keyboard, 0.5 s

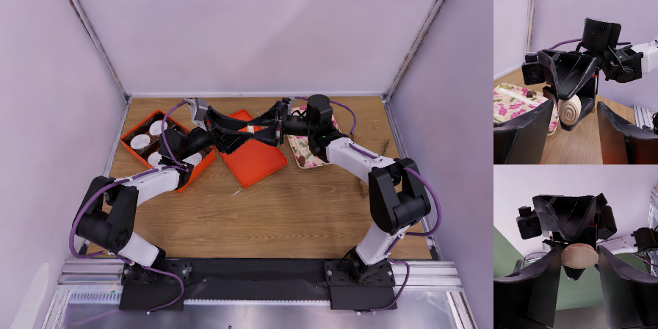R 4 649 524, -98 7 19, 1 96 -28, 40. L -16 631 510, 90 -30 31, 24 -25 -94, 51. Camera 952, -2 85 53, 100 2 0

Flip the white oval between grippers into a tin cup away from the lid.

R> x10 L> d1 x32
